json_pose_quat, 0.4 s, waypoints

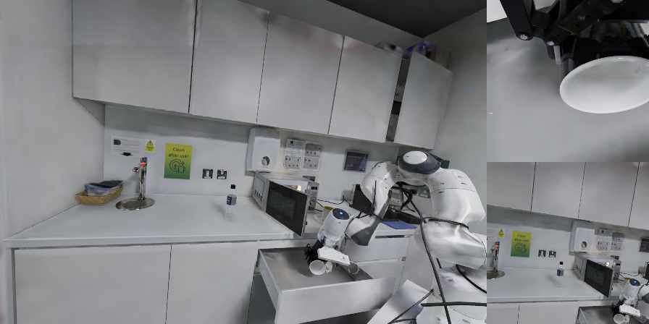R 424 128 -110, 30 -9 -95, -58 -81 -11, 80. Camera -28 909 466, 86 -50 -10, -49 -86 11
{"arm": {"position": [0.424, 0.128, -0.110], "rotation": [0.007, -0.938, 0.308, -0.159], "gripper": 0.080}}

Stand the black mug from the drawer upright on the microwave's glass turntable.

{"arm": {"position": [0.405, 0.112, -0.081], "rotation": [-0.013, -0.958, 0.228, -0.174], "gripper": 0.040}}
